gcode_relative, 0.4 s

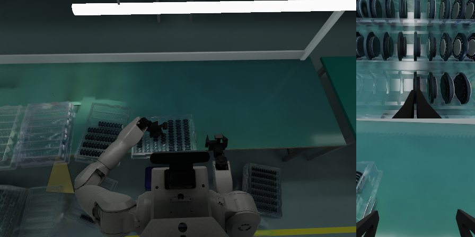R 455 -247 129, 93 1 -37, 2 -100 3, 89. L 515 99 47, 2 -53 -85, -100 -4 0, 3. Camera -17 19 1361, 44 -2 -90, -2 -100 2

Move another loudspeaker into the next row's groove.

T2 G91 G1 X-0.4 Y2.2 Z22.6 A0.1 B0.1 C-0.1 S0.0
